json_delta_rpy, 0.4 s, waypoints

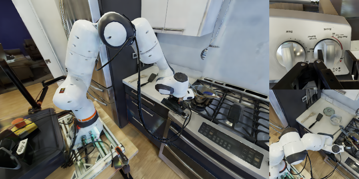R 549 -284 53, 33 5 -94, -1 100 4, 39. Camera -38 -511 634, 51 63 -58, 77 -64 -2

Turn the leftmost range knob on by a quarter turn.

{"arm": {"position": {"x": 8.0, "y": -5.1, "z": -7.9}, "rotation": {"roll": -1.3, "pitch": -1.5, "yaw": 0.4}}}
